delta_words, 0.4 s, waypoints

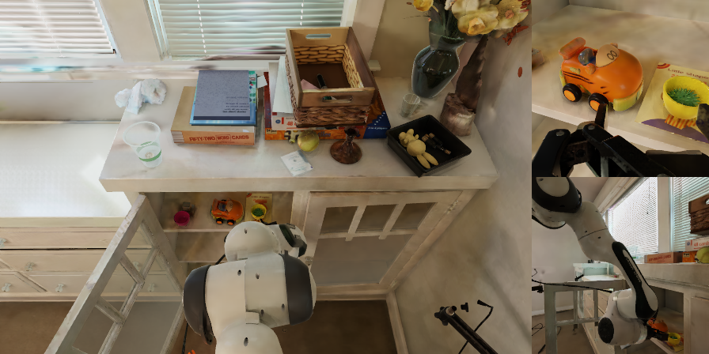R -62 1079 615, -32 39 86, 94 0 35, 83. Camera 1143, 0 79 61, 100 0 0

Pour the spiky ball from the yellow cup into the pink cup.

R right 29 up 6 away 4 tipaway 1 cw 3 close 1
